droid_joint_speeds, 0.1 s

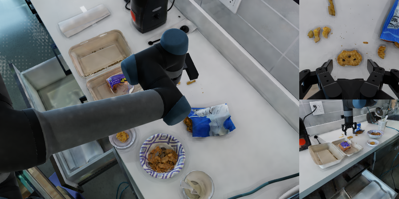R joints -199 -65 93 -118 -90 14, 634 -73 44, 0 0 -100, -54 -84 0, 69. Camera 265 -299 815, 35 30 -89, 65 -76 0

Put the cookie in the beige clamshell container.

[0.00, 0.02, 0.02, -0.03, 0.00, 0.00, 0.18]
